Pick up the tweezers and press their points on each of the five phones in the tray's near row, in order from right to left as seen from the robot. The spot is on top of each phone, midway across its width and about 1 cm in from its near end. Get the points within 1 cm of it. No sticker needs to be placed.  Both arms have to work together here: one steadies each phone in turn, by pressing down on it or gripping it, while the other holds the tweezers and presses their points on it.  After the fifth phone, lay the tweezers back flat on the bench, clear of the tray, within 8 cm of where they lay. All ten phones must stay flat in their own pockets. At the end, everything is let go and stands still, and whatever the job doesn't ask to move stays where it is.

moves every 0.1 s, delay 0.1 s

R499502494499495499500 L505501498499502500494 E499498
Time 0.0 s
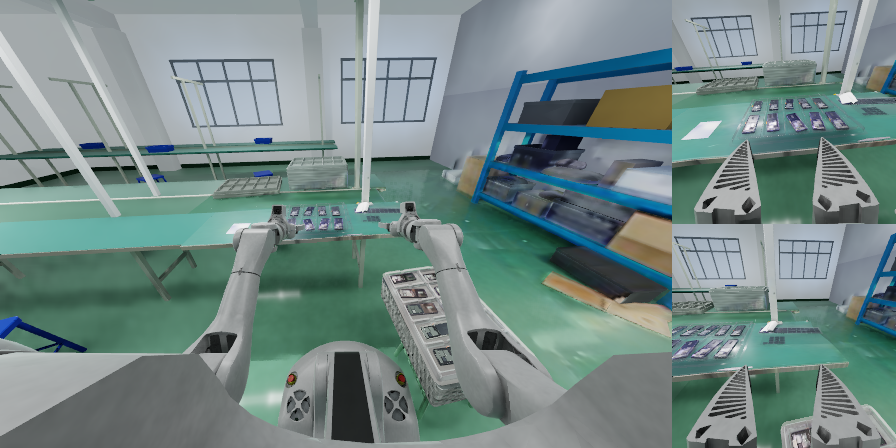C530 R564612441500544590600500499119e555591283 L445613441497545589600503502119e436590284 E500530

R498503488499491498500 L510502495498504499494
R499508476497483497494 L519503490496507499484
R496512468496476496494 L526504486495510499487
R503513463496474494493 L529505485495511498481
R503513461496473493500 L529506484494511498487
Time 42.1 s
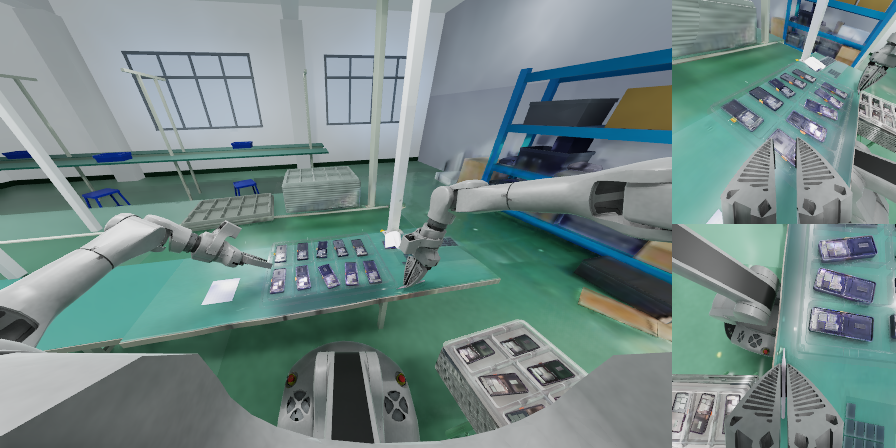C530 R563641376479597493472501596007e612536304 L432625391559570540570480431039e383548275 E500530

hold
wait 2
R500502500499500502494
R500504500499500504494
R501508498498500504494
R501510496498500504494
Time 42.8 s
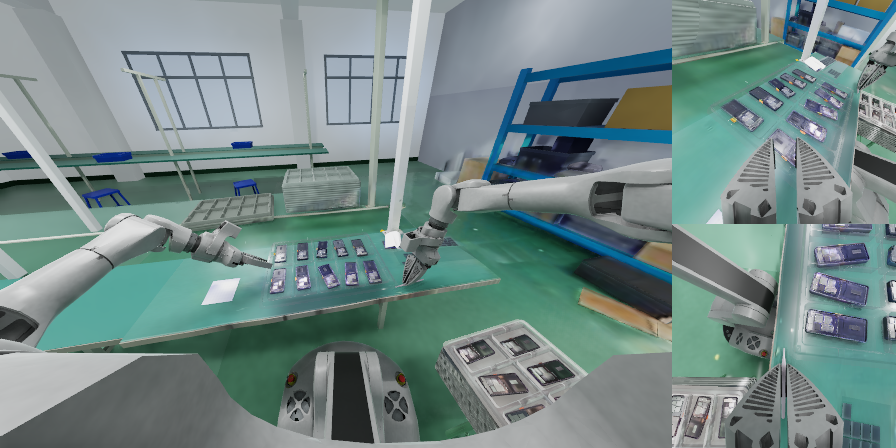C530 R562641377474596493473500596007e612536305 L432625391559570540570480431039e383548275 E500530

R501508497
R502507496e499496502
R501505497e499494503
R501501502
R500500502500500500517
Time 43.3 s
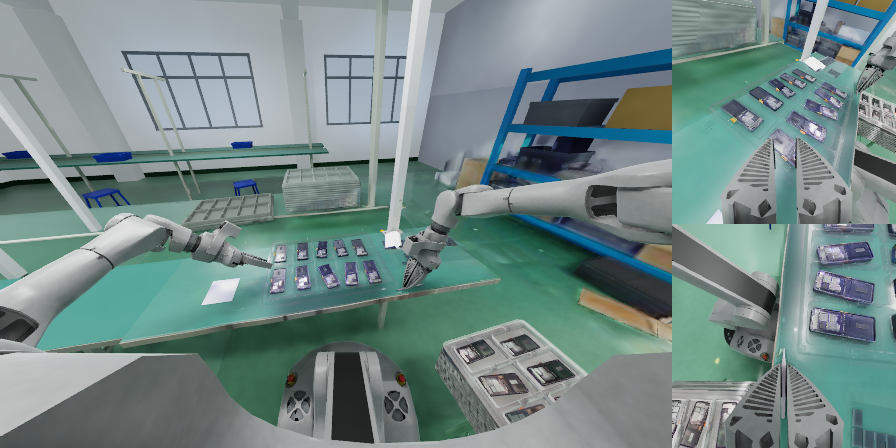C530 R562643377472596492472500596007e611537305 L432625391559570540570480431039e383548275 E500530

R502502499499500500517
R502503497499500500514
R502503496
R502503497
R501502497
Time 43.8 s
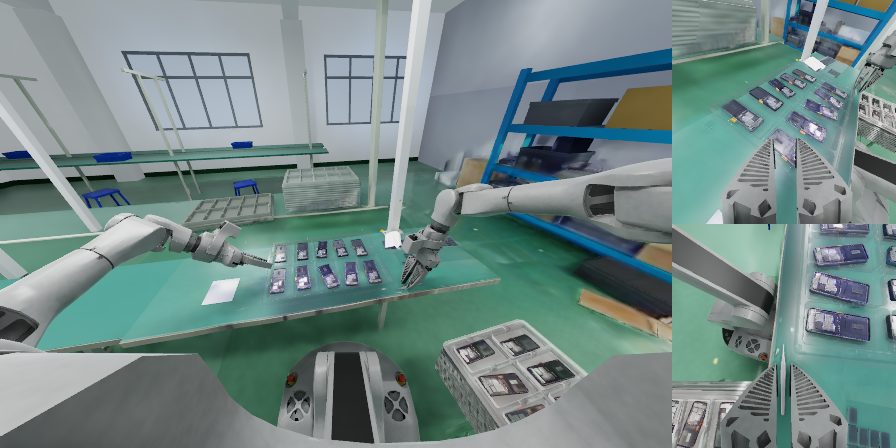C530 R562643377472596492473500596022e611537305 L432625391559570540570480431039e383548275 E500530

R501502498
R502495499
R502488500
R504473503501500500528
R507462505501500500528
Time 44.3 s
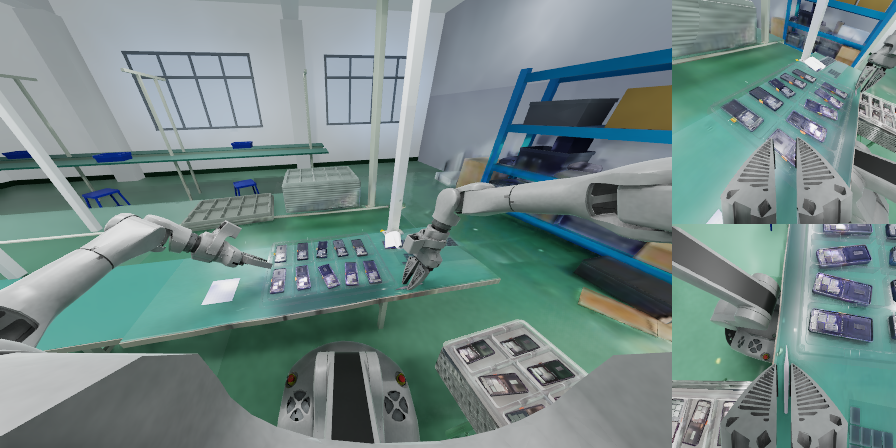C530 R563641376472596491472501596029e612535305 L432625391559570540570480431039e383548275 E500530

R507463506501500500540e506477499
R505469507501501500533e504478500
R502479508502500500518
R499489506502500500505
R500497501
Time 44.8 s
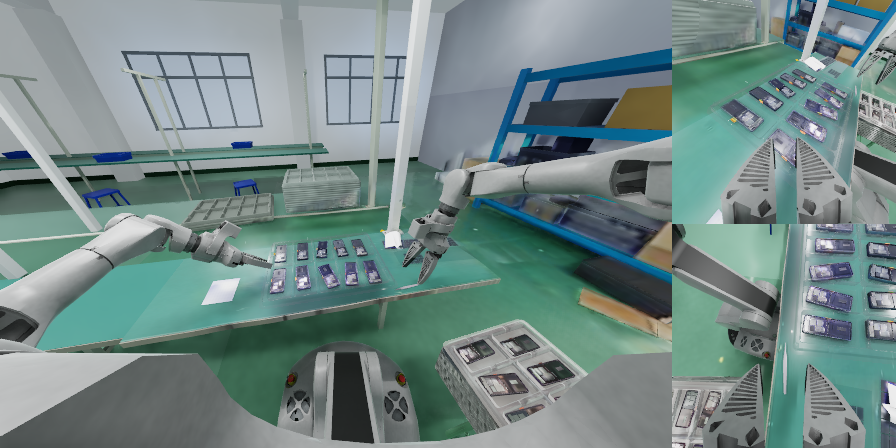C530 R565628377472596491472501596079e614528304 L432625391559570540570480431039e383548275 E500530

R501498502
R501498503
R501499503
R501499502
hold
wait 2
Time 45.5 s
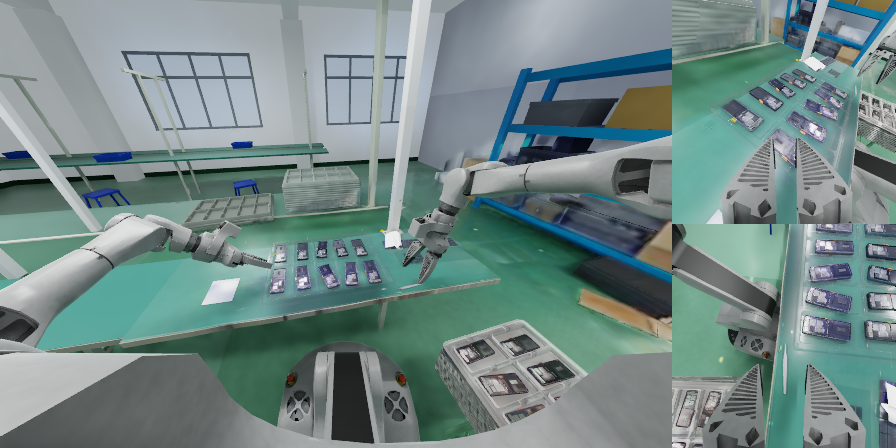C530 R565628377472596492473500596079e614528304 L432625391559570540570480431039e383548275 E500530

hold
hold
hold
hold
hold
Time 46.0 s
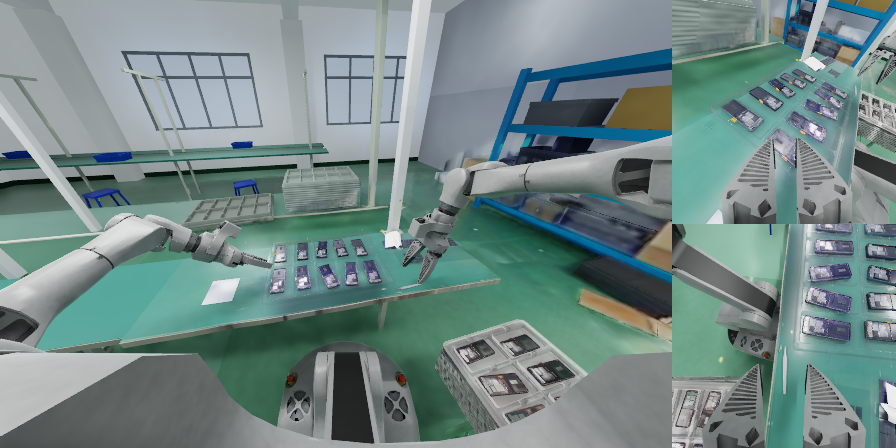C530 R565628377472596492473500596079e614528304 L432625391559570540570480431039e383548275 E500530

hold
hold
hold
hold
hold
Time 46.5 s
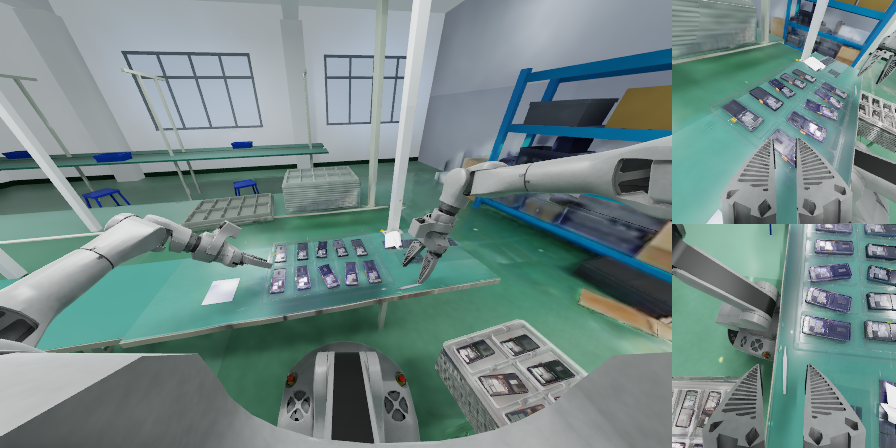C530 R565628377472596492473500596079e614528304 L432625391559570540570480431039e383548275 E500530

hold
hold
hold
hold
hold
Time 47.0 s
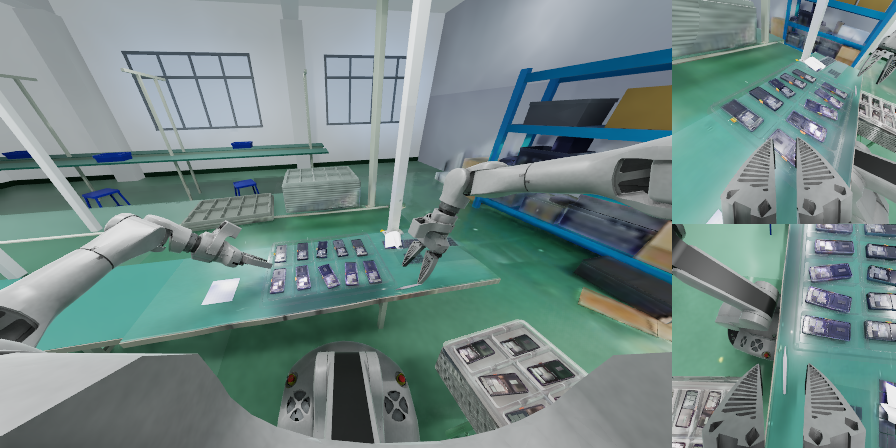C530 R565628377472596492473500596079e614528304 L432625391559570540570480431039e383548275 E500530

done
